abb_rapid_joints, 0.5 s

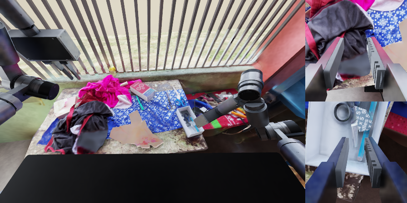R joints 151 -66 -121 -112 65 131 33, 409 -260 83, 18 9 -98, 44 -90 0, 16. L joints -166 -84 117 -102 -64 150 -67, 501 331 337, 15 0 -99, 0 -100 0, 23. Torso joints 648. Base. Head 0 52. Camera 145 0 611, 62 0 -78, -1 -100 0
T_ROB_R: MoveAbsJ [151.2,-65.8,-120.7,-112.0,65.5,130.8,33.1], vmax, fine, tool0;
T_ROB_R: g_MoveTo 15.8;
T_ROB_L: MoveAbsJ [-165.8,-84.1,116.5,-101.6,-64.4,150.4,-66.8], vmax, fine, tool0;
T_ROB_L: g_MoveTo 23.2;
Set_torso [647.9];
Set_base [0.0,0.0,0.0];
Set_head [0.0,51.6];

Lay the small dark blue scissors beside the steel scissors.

T_ROB_R: MoveAbsJ [145.1,-64.2,-125.8,-113.2,61.0,123.5,31.0], vmax, fine, tool0;
T_ROB_R: g_MoveTo 15.4;
T_ROB_L: g_MoveTo 22.1;
Set_head [0.0,51.5];
